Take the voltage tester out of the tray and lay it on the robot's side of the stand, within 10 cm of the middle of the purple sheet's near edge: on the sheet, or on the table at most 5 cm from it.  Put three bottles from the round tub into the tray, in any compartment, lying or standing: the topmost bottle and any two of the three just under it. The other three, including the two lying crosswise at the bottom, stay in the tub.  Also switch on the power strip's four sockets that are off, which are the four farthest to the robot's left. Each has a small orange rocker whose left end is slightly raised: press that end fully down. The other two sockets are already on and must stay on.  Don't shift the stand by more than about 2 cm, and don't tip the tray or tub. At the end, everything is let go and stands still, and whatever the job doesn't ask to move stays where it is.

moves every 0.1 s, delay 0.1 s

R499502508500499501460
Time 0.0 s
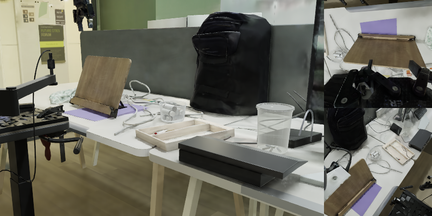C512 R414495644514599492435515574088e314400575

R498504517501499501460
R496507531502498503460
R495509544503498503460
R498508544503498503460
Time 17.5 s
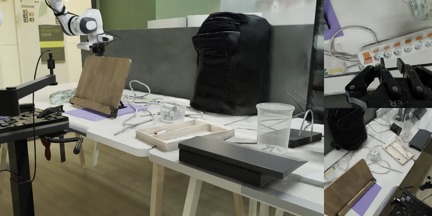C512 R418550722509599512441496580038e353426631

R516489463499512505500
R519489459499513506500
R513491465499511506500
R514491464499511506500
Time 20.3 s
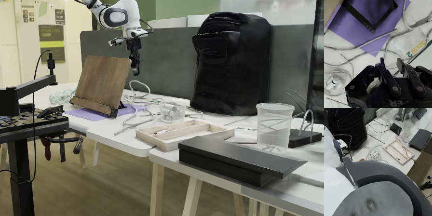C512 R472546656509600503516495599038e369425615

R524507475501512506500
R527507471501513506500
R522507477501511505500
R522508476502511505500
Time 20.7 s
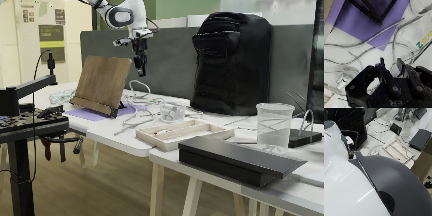C512 R480546646508600502527496596038e373427613

R522508475502512505500
R525509471502513505500
R521508476502511505500
R521509474502511505500
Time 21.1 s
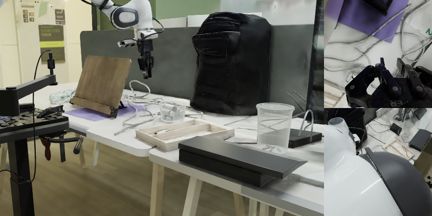C512 R486548636508600501538496592038e377430611

R521509473502512505500
R523510470502513505500
R519509476502511505500
R520510474502511505500
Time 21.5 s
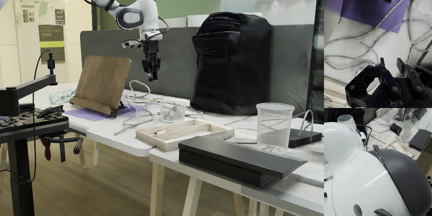C512 R492549626507600499548497587038e381433609

R521511473503512505500
R523512469503513505500
R519511475503511505500
R519512473503511505500
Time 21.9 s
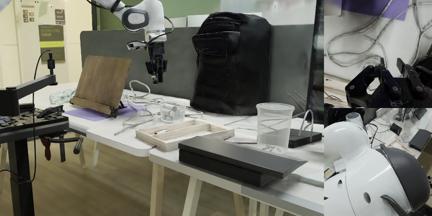C512 R497550617506600499557498582038e384437607

R519512472503512505500
R521513468503513505500
R518512474503511504500
R518513473503511504500
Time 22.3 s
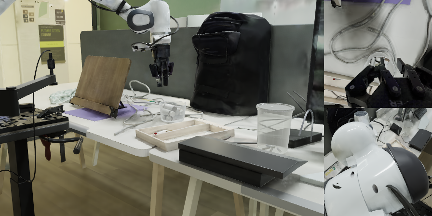C512 R503553604504600498567499574038e389442603

R517513475503511504500
R516512476503510504500
R514512478503509504500
R511510485503507504500
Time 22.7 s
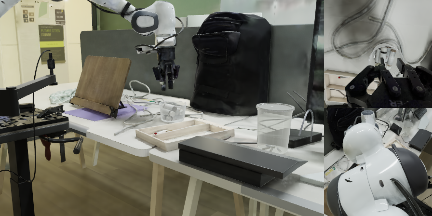C512 R507555596504600497573499568038e392446600

R509509489503506504500
R507508492504505504500
R506508494504505504500
R505507494504504503500
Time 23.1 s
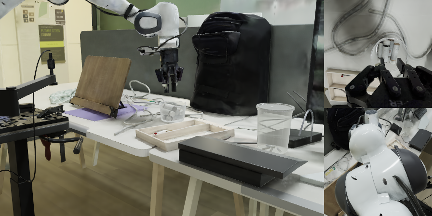C512 R509556591503600496577500564038e394450598

R504507494504504503500
R504507494504504503500
R503507495504504504500
R503506496504504504500
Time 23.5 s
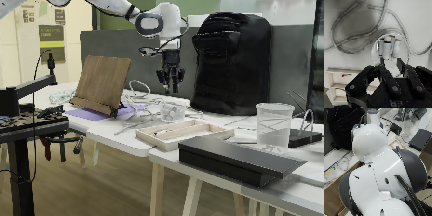C512 R511557588503600496579500561038e395451597

R502506498504503503500
R501505501504502503500
R500505502504501503500
R499504503504501503500
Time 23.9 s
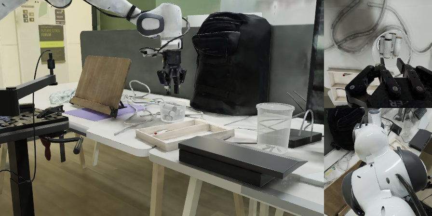C512 R511558587502600496580500560038e396453596

R499504503504501503500
R499504503504501503500
R500504502503501503500
R501503501
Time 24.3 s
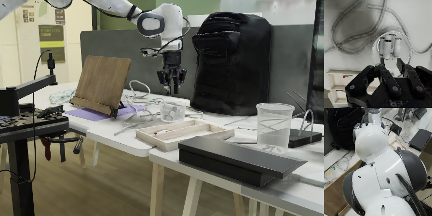C512 R511558587500600499581501559038e397454595

R501502501
R501501502
R500500502
R499499502
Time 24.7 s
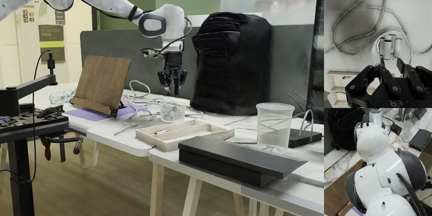C512 R511559587499600499581501559038e397455595

R499499501
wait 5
R497507503
R495515505
R493524507
R493530507500501499500
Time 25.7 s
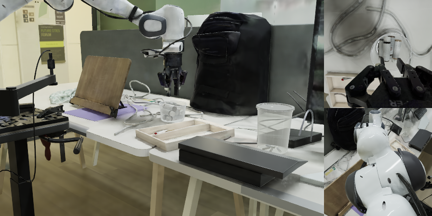C512 R510561589498600500581501559038e398456595

R495530505
R497527504499502497500
R498522502499502497500
R500517502498502497500
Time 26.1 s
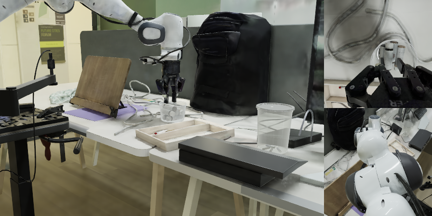C512 R509568590498600501581501559038e398458595

R500514501498501497500
R501513501498501497500
R501514501499501498500
R501514501499502498500
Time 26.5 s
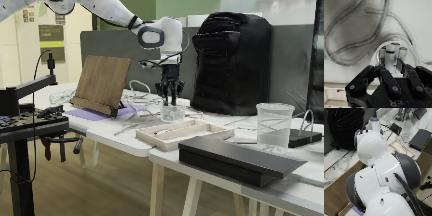C512 R508571591497600501581501559038e399460596

R502513501499502497500
R503510500498501497500
R504507500498501497500
R503505500498501497500
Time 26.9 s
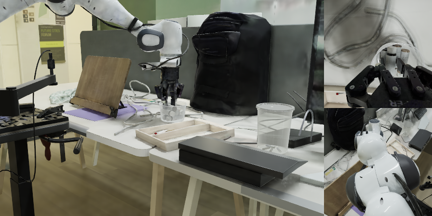C512 R507574591497600501581502559038e399461596

R504504500498501497500
R504504500498501497500
R502504500499501498500
R500503500
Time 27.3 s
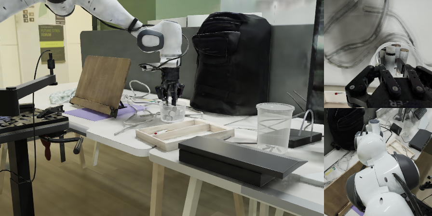C512 R509574591499600501581500559038e399461596

R499502499
R498502499
R498502499
R498502499
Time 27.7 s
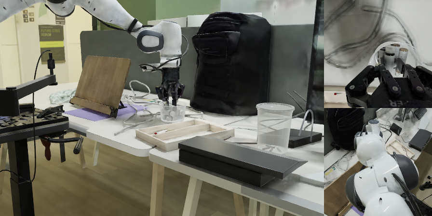C512 R509574591500600500581500558038e399461596

R498502499
R498502499
R498502499
R498502499
R498502499
R498502499500500500462
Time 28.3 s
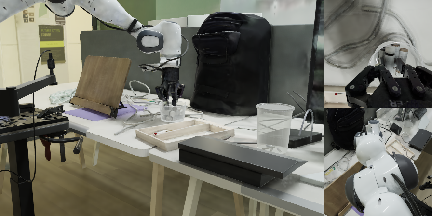C512 R509574591500600500581500558038e399461597

R498502499500500500462
R498502500500500500465
R497503501500500500474
R497503501500500501476
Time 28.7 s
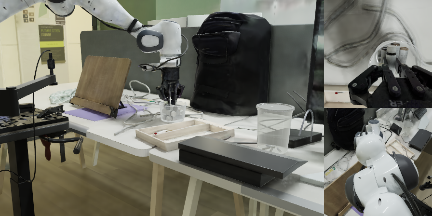C512 R509574591500600500582500558024e398461597

R497503501500500501476
R497503501500500501476
R497503501
R497503501
R497503501
R497503501
R497503501
R497503501
R497503501
R497503501
R497503501
R497503501
R497503501
R497503501
R497503501
R497503501
R497503501
R497503501
R497503501
R497494501
R497486501
R497469501500499501490
R497452501500498501490
R497443495498490501490
R495439489497482502490
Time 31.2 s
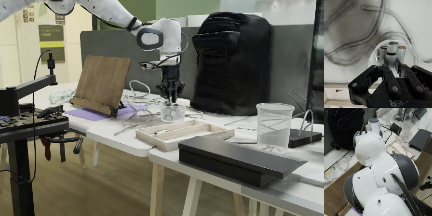C512 R510570591502600499581499558023e398459597

R492452473496476503490
R490467460495473503490
R490480464496479504490
R491488460497479503490
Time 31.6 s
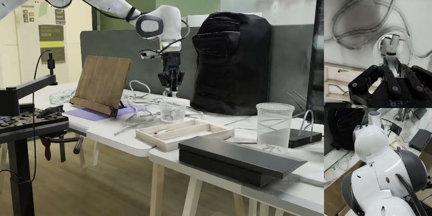C512 R510559583502600495568502574023e396452595

R494490458497478503490
R496489463497480502490
R499489460497479501490
R501489458497477500490
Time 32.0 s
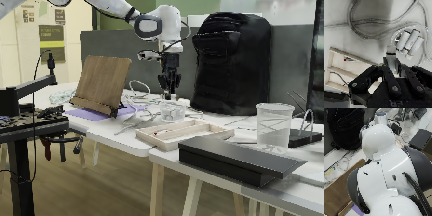C512 R508560572501600492555506583023e396451591

R501488465498479500490
R501489462498478500490
R501489460497477500490
R501488466498479500490
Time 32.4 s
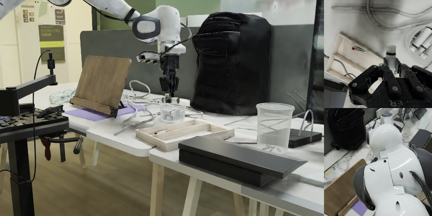C512 R508561559502599489539510592023e397451587

R501489463498478500490
R501489461498477500490
R501488466498479500490
R501488463498478500490
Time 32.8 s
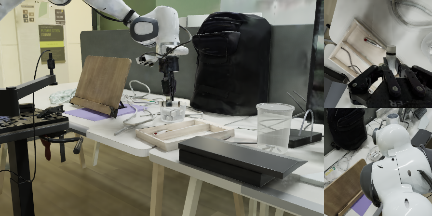C512 R507562549504599487524512596023e397451583

R502489460497477500490
R502488466498479500490
R503489462498478500490
R503490460497477500490
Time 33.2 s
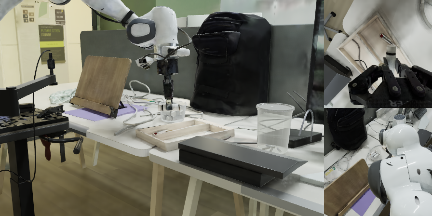C512 R506563536506599485504515599023e397451577

R504490465497479500490
R504494462497478500490
R505498460497475500490
R506498469497479500490
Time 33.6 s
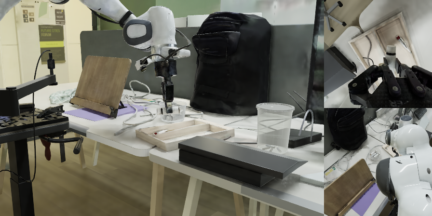C512 R506564525508598483486518597023e397452572

R507506467497478500490
R509513467496476499490
R510521468496473499490
R510524470496474499490
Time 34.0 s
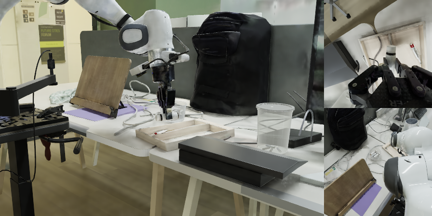C512 R504569517511598483467520592023e397454567

R511518477496480499490
R513514484497484499490
R516510489498488498490
R517508492498489498490
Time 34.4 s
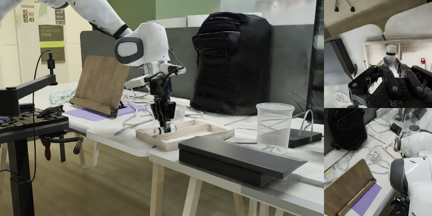C512 R503578512513598482454522586023e398458563

R517503491498492498490
R516504491499493498490
R515507491499495498490
R514509491499495498490
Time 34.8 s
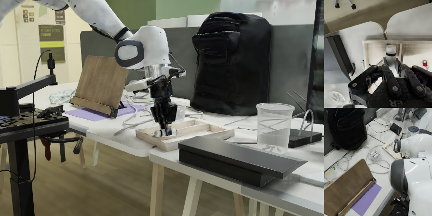C512 R504579512514597482451522584023e398460563

R513510491499495498490
R513511491499495498490
R512513491499496499490
R513509492499496499490
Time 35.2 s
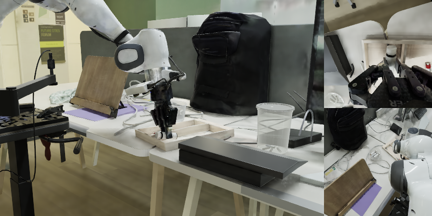C512 R504583512514597482450523584023e399462562

R514502493500496498490
R513501494500496499490
R513500494500496499490
R513500494500496499490
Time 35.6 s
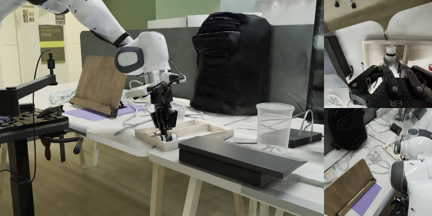C512 R504583511514597482450523584023e399463562

R512500494500496499490
R511499495500497499490
R510499496499497499490
R509499496
